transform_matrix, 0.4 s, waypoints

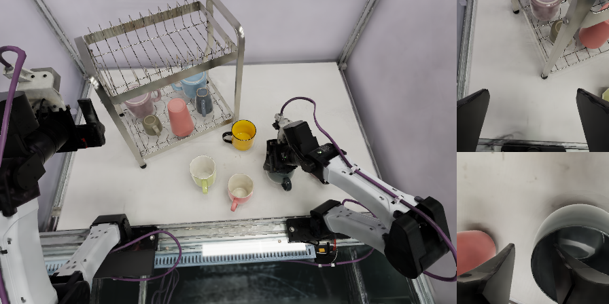R 203 -169 85, 48 37 -80, 24 -93 -29, 39. L 188 314 367, 85 4 -52, 4 -100 0, 90. Camera -155 -4 857, 47 -3 -88, -6 -100 0
right matrix: 0.846 0.238 0.477 0.203 0.051 -0.927 0.373 -0.169 0.531 -0.291 -0.796 0.085; gripper: 0.039
left matrix: 0.521 0.041 0.853 0.188 0.018 -0.999 0.037 0.314 0.853 -0.004 -0.521 0.367; gripper: 0.090

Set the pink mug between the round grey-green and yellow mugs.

right matrix: 0.875 0.228 0.427 0.185 0.110 -0.953 0.284 -0.158 0.471 -0.202 -0.859 0.134
left matrix: 0.526 0.038 0.850 0.188 0.014 -0.999 0.036 0.314 0.850 -0.007 -0.526 0.367; gripper: 0.091
